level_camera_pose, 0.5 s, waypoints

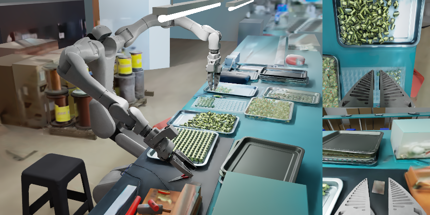R 126 733 1232, 75 63 -20, -26 0 -96, 55. L 339 631 2090, 3 100 8, -94 0 34, 15. Camera 800, 0 34 94, 100 0 0
R531683558575563480474500404055 L585658773503600508406500534015

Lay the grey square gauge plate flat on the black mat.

R531674558576562479473501404056 L585658772503600508406500534015
